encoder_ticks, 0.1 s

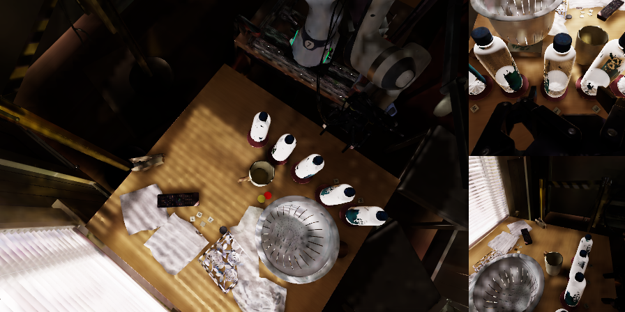R joints 36 0 16 -160 -100 138 -27, 329 251 194, 74 -11 -67, -14 -99 0, 88. Camera 707 116 1009, -19 -14 -97, -56 83 -1
2463,2047,2234,229,910,3622,1746,88

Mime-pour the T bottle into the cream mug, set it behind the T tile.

done
